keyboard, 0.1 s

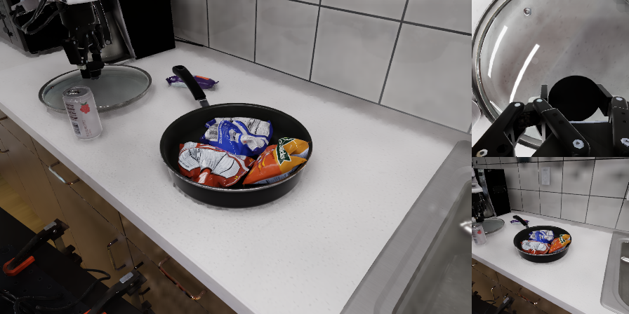R -359 352 829, 1 100 -2, 16 1 99, 59. Camera 423, 0 60 80, 100 0 0

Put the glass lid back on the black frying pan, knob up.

> r6 w1 x40
